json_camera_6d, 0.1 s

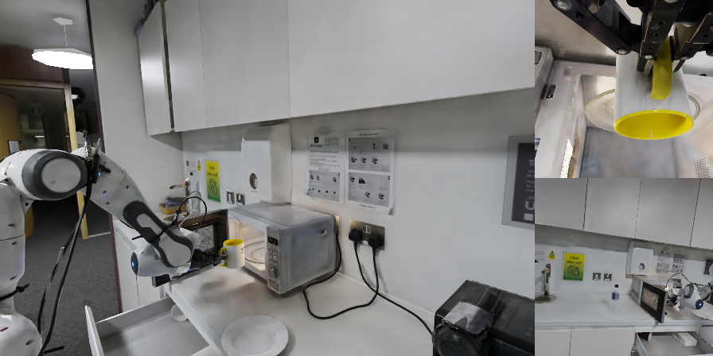R -174 308 1102, 69 13 71, -71 -6 70, 14. Camera 568, -3 -99 -14
{"arm": {"position": [-0.174, 0.308, 1.102], "rotation": [-0.134, 0.990, -0.050, -0.709, -0.061, 0.702], "gripper": 0.014}}

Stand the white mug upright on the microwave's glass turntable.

{"arm": {"position": [-0.178, 0.298, 1.111], "rotation": [-0.137, 0.990, -0.045, -0.730, -0.070, 0.680], "gripper": 0.000}}
